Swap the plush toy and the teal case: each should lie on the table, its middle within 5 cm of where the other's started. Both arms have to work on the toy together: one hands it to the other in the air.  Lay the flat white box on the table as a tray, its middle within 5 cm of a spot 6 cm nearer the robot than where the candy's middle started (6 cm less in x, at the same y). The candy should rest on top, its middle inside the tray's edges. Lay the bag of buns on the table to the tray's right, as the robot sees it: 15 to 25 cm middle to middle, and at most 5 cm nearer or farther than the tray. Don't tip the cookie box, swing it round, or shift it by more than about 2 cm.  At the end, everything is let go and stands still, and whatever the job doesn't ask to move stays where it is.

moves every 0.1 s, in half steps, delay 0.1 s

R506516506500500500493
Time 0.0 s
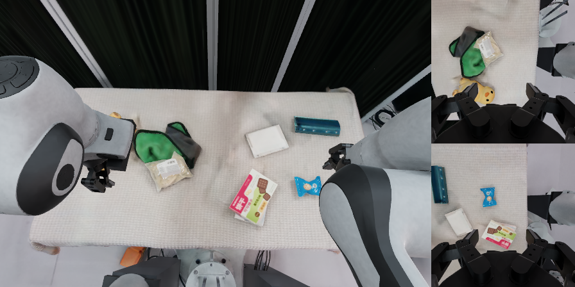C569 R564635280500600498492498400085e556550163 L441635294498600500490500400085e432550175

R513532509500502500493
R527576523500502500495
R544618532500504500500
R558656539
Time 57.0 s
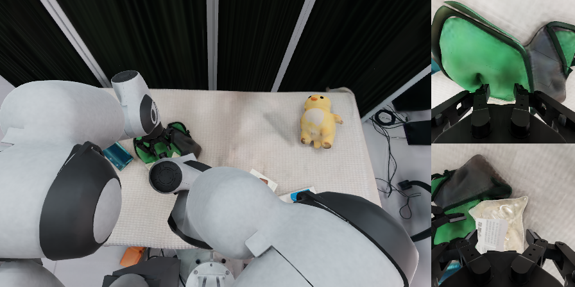C569 R461706308486595527538531413085e520565240 L451707328513595472591500542040e445562263

R502506504512498501500 L500506504
R502504502512498501488 L500506504
R502506498508498502488 L500506502
R502506496504498500491 L500506502
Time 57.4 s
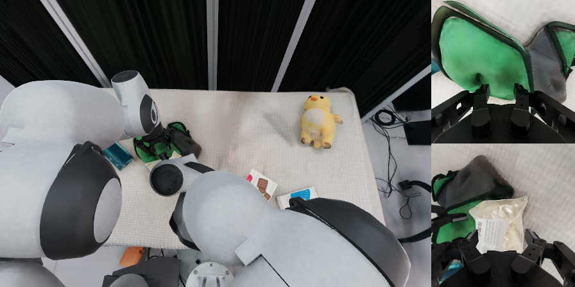C569 R460706309485594531539534414073e518565239 L451707328513595472591500541040e445562263

R506508498 L500506502
R506508500 L500506502
R506508500 L500506502
R506508500 L500506502
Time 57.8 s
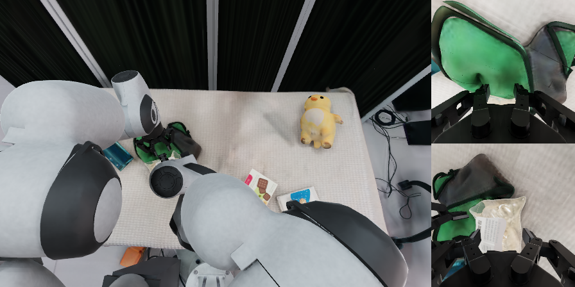C569 R460706309485594531539535415073e517565238 L451707328513595472591500541040e445562263

R506508498 L500506502
R506508498 L500506502
R506506498 L500506502
R506502500506502502500 L498506502
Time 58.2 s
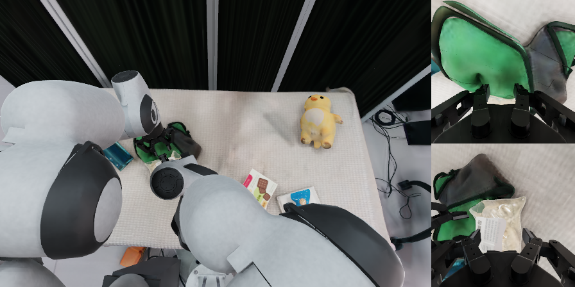C569 R460706309485593532539536415073e516566237 L452707328513595472591500541040e445562263

R504498502512502503500 L498506502
R502494502518502507500 L498506502
R500490502523500509500 L498506502
R496488502523500511500 L498506502
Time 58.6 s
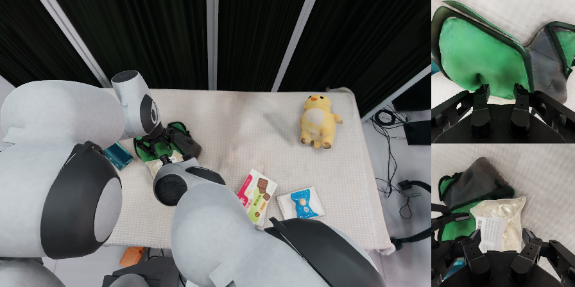C569 R461706309482590539538543418073e510568231 L452707328513595472591500541040e445562263

R492484502523500511500 L498506502
R488478507519502509500 L498506502
R486472509512502507500 L498506502
R487460513508502508500 L498506502
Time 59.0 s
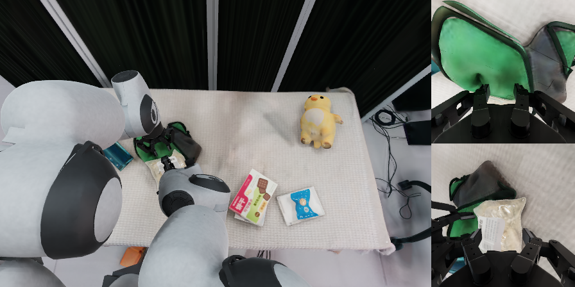C569 R461705309479585548537552423073e502571223 L452707328513595472591500541040e445562263

R487448517504502506500 L498506502
R487438517502502506494 L498506500
R483430517502502506494 L498506500
R481422517500502504489 L500506496
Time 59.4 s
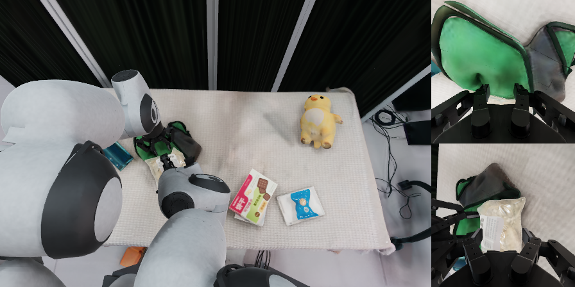C569 R461701311478584549536554424067e502570222 L451707329513595473591499541040e445562263

R481416521500500504493 L500508492
R481420523500500502489 L501508490
R483428523500498502493 L501506488
R489444519500498500494 L501506488
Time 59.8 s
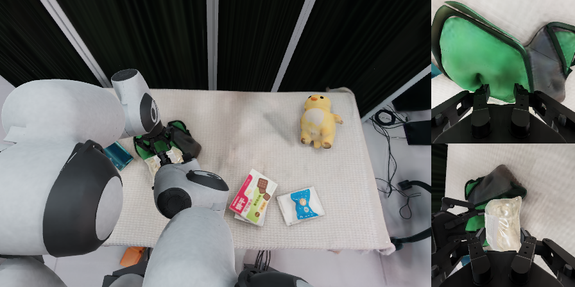C569 R459694313478584550534554423054e506566221 L451707329513595473591499541040e445562263

R491460513 L501506488
R491484511500496500496 L501506488
R489504511 L501506488
R487516515 L501506488
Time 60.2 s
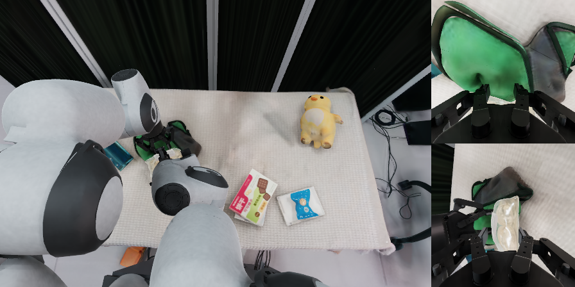C569 R459692314478584550533555423049e508565222 L451707329513595473591499541040e445563263

R485528519 L501506488
R481520517 L501506488
R481510515 L501506488
R479500513500496502460 L501506488
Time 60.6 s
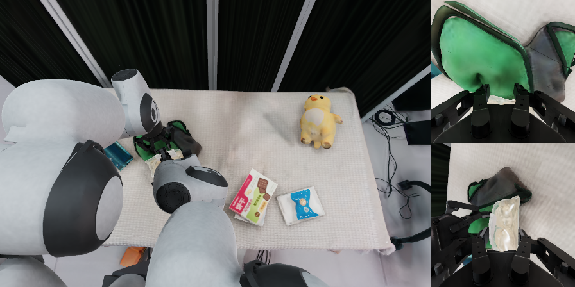C569 R460696315479584550534554423049e506567223 L451707329513595473591499541040e445563263

R479492511500496504460 L501506490
R481488511500498504460 L501506488
R480488509500498504463 L501506488
R484492507500498502465 L501506490
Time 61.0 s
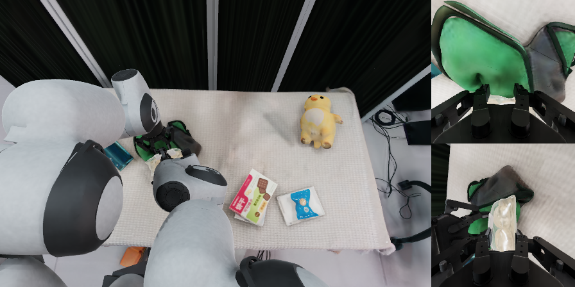C569 R459696316478584550534554423034e506568224 L451707329513595473591499541040e445563263

R488492503500498502466 L501506490
R490492503500498500466 L501504490
R490490501 L501504488
R490490501 L501504488
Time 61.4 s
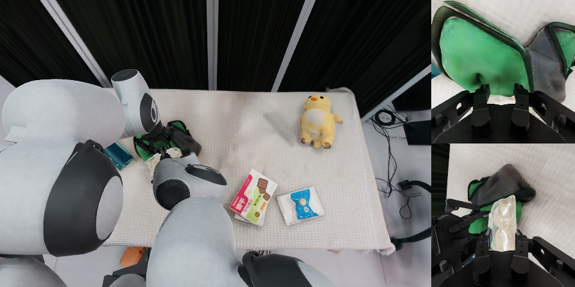C569 R458696317478584549534554423034e506567225 L451707329513595473591499541040e445563263

R490492501 L501504488
R492492500 L501504488
R492492500 L501504488
R496494500 L503506488
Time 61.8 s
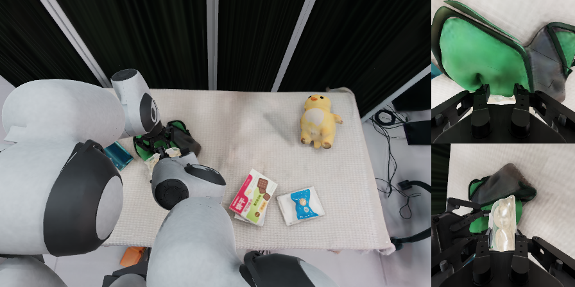C569 R457696317478584549535554424033e506567225 L451707330513595473591500542040e445563263

L503506488
L503506488
L503504488
R502504498 L503504488
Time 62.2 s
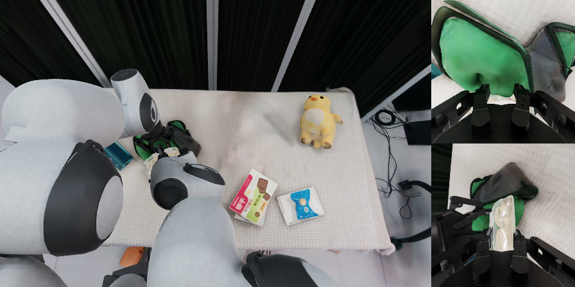C569 R457695317477584550535554424032e508566225 L451707330513595473591500542040e445562263

R502504498 L503504488
R502504498 L503504488
R502504498 L503504488
R502504498 L503504488
R502504500 L503504488
R502504500 L503504488
R502504500 L503504488
R502484500 L502486492
R502462500 L498468498
R514422503498500500490 L488436505498500502500
R528382506496500498490 L477404511502500502500
R571378516488500497490 L444368505515500509540
R581400514488500497490 L450380497513502509540
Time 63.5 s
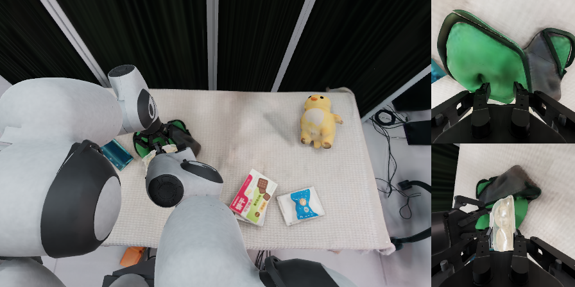C569 R457685319479585549535553423032e515561225 L449702333512596475591499542044e443560261

R615418518482500495490 L429360484521500513540
R606444506486498495490 L450392471515500511532
R635466509479498491490 L432384466523498515522
R608480500484498493490 L452412469519498511513
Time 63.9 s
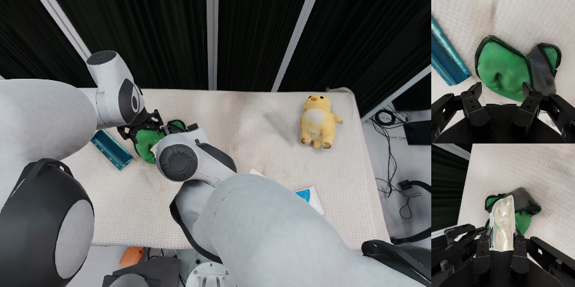C569 R470675324482588543536547419032e531553229 L439688335508598484591499540081e440554251

R637486509477498491490 L436396467527498515500
R663486515475498489490 L442404469525498513500
R693486520471498488490 L444406469523496513500
R713482519473500487490 L466428468516496507500
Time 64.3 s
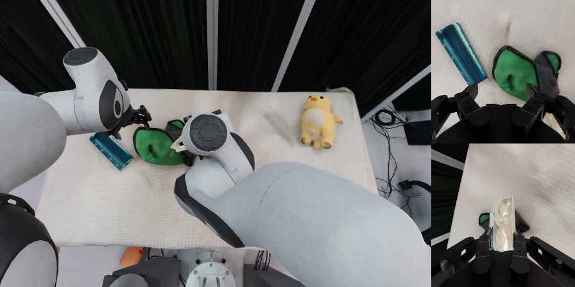C569 R490675329486594532539535415031e542550229 L430678335502600495592500540085e437548242

R717480512475500487490 L482450471510496505500
R712480499479500489490 L494468472506496504500
R708482489481498491490 L497478476504496504500
R707486477484498495490 L497480480
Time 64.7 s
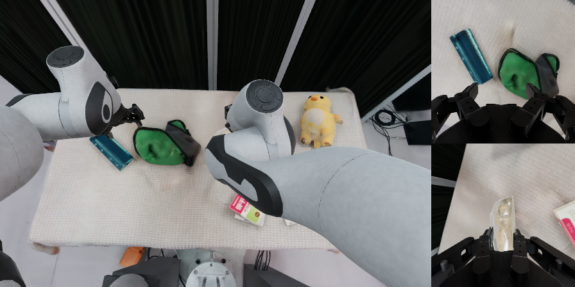C569 R521672333492598520541522411031e551548227 L428675333501600498591499540085e435546236

R711490467486500497490 L497478482
R712492451492500498490 L499476484
R709494437 L501478488
R702496419 L502486492
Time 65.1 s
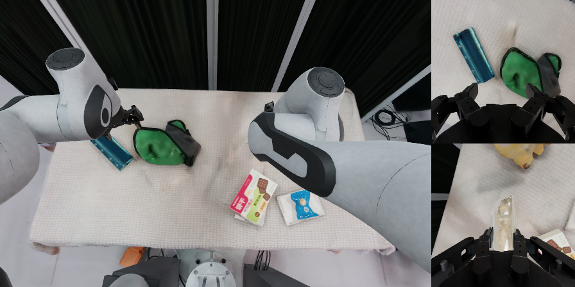C569 R552672331493599515542517411031e557546224 L428673331500600500591500542085e434545233

R697496407502502504490 L502494496
R689498394506502508490
R684500386513500509490 L500504502
R675502374519500509490 L498506504
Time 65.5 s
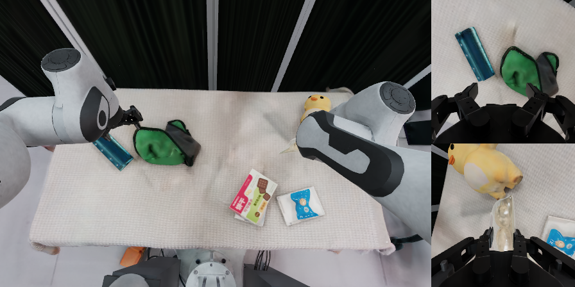C569 R581672321490598517541519411031e563544218 L428671330500600500591500542085e434545231

R667504367527502511490 L498506504
R654506353533502512490 L498504504
R644508344539502514490 L498504504
R636512338543502516490 L498504504
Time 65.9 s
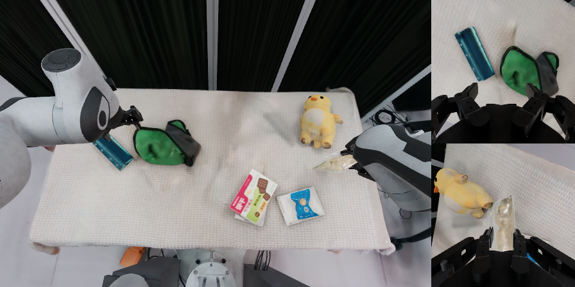C569 R607673304484594530539534414031e569543209 L428671330500600500591500542085e434545231

R627516337545502516490 L498504504
R587554371535500512490 L498504506
R551590409525500511490 L498502506
R515604453512498505490 L498500506
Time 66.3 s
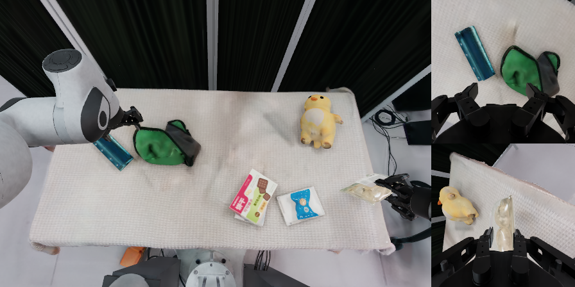C569 R625678284478583551534555424031e574544205 L428672330500600500591500542085e434545231

R501612476 L498498506
R501600488490496497490
R507584490488498497490
R511558489490500499490
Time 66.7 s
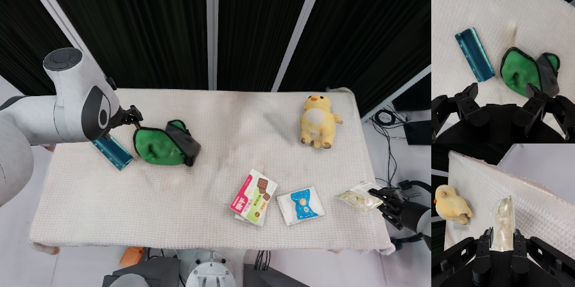C569 R624690283477582552535557426031e574546219 L428672331500600500591500542085e434545232

R509536485492500500490
R507520486
R505512484
R503508484
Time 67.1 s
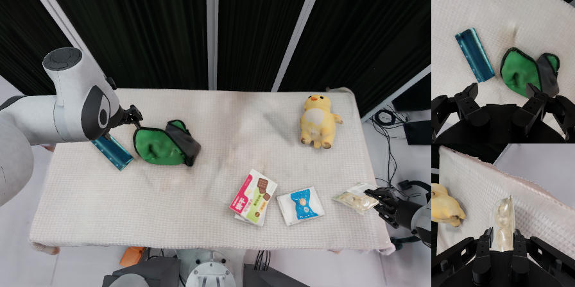C569 R625694283477583550537555425031e574548227 L428672331500600500591500542085e434545232

R501510482
R501508482
R501506484
R499504488
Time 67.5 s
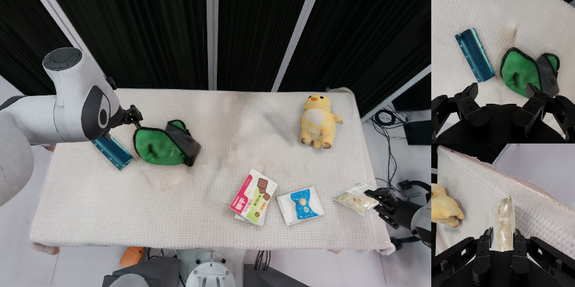C569 R625695282477584549536554424031e574549228 L428672331500600500591500542085e434545232

R498502492
R498500496
hold
hold
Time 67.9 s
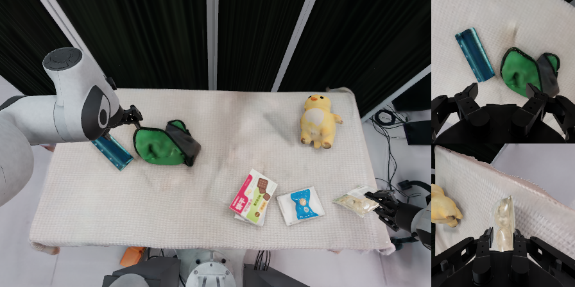C569 R625695281477584549535554424031e574549228 L428672331500600500591500542085e434545232

hold
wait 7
R505500488500500500529
R513504473500500500529
R520516455500500500529
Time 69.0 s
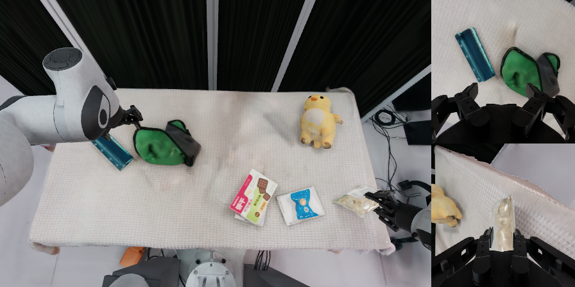C569 R625695280477584549535554424039e575549228 L428672331500600500591500542085e434545232

R525528443500500500521
R530536430500498498513
R534540424498498498505
R534512426498498498525
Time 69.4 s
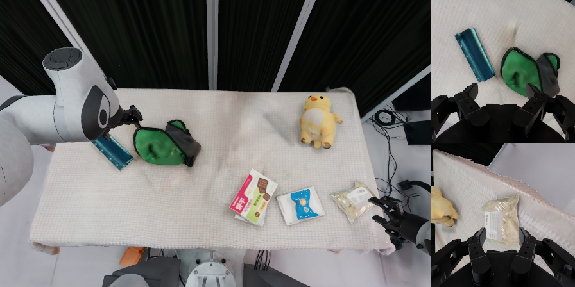C569 R629698272477583551534556424060e577549228 L428672331500600500591500542085e434545232

R532482430496498498525
R523432447496496500525
R514390461498496500518
R507380482502500500510
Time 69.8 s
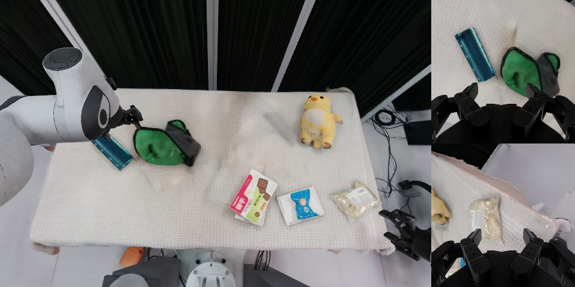C569 R634694261476586546536552422083e578548219 L428672331500600500591500542085e434545232

R498384500508504500500
R489418511512506499500
R488454507508504498500
R492480502
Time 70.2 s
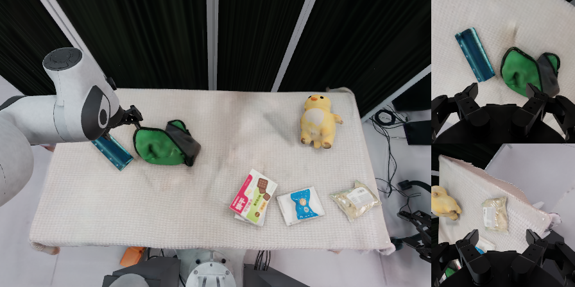C569 R635680261476583550535556425085e577544197 L428672331500600500591500542085e434545232

R494498498
R498504496494502498500
R502504496494502498500
R502502498494502498500
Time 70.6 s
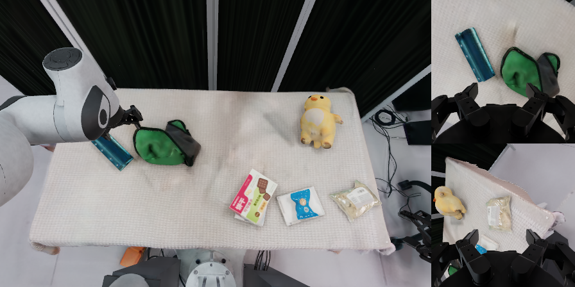C569 R634680261476583551535556425085e576544192 L428672331500600500591500542085e434545232

hold
hold
hold
hold
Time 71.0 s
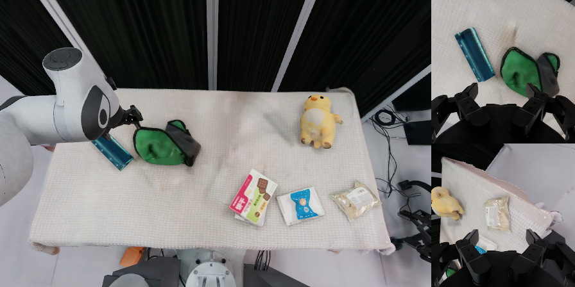C569 R634680261477584549535554423085e576544192 L428672331500600500591500542085e434545232

hold
hold
hold
hold
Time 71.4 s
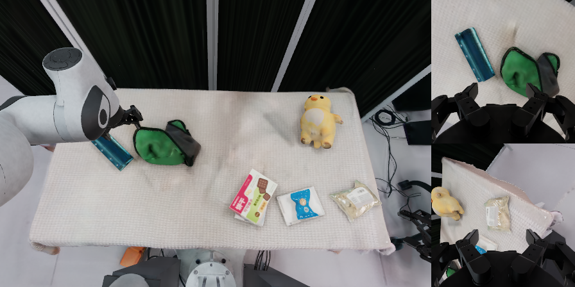C569 R634680261477584549535554424085e576544191 L428672331500600500591500542085e434545232

hold
hold
hold
hold
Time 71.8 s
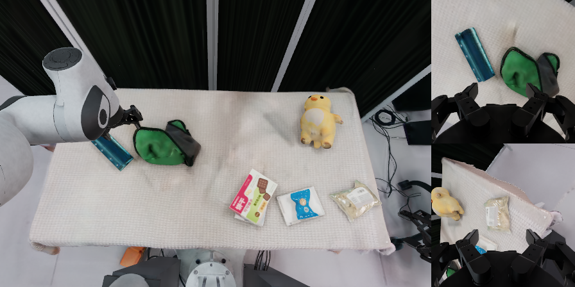C569 R634680261477584549535554423085e576544191 L428672331500600500591500542085e434545232

hold
hold
hold
hold
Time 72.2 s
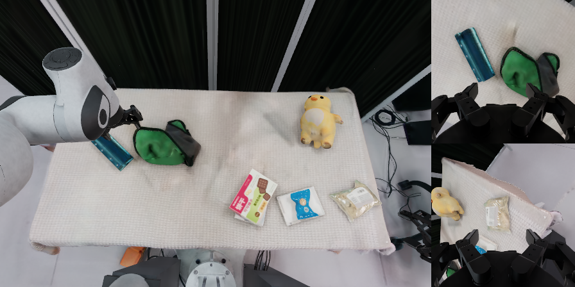C569 R634680261477584549535554423085e576544191 L428672331500600500591500542085e434545232

done
